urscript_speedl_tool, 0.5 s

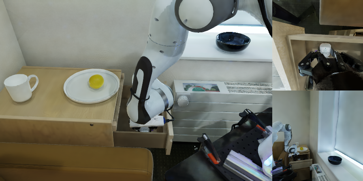R 43 785 642, 5 100 -1, -100 5 3, 45. Camera 829, 0 64 77, 100 0 0

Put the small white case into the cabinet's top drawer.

speedl(in_tool([0.000, 0.000, 0.016, -0.01, -0.01, -0.01]), a=5)
rq_move(241)
